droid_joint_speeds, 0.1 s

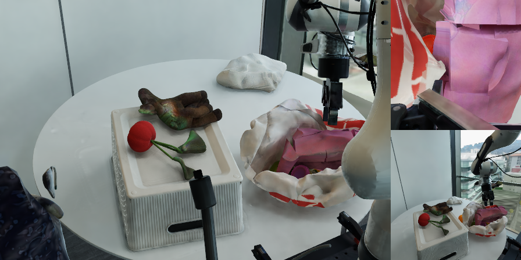R joints -9 24 -17 -115 10 110 -91, 428 -188 194, -41 24 -88, -75 46 48, 88. Camera -501 641 1017, 73 -36 -57, -44 -90 0

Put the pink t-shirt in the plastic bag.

[-0.01, 0.03, 0.02, -0.07, 0.02, 0.11, -0.01, 0.00]
